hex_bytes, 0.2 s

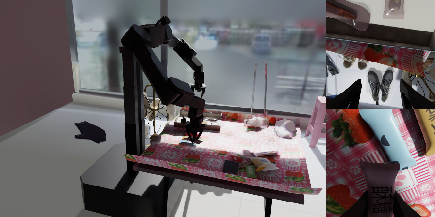R 176 723 1465, -2 100 0, 74 1 67, 30. L 251 634 1976, 0 100 0, -100 0 8, 52. Base. Camera 778, 0 34 94, 100 0 0

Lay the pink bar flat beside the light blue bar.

86B7828147F07E5649BFF8008008008008008007A7800800800
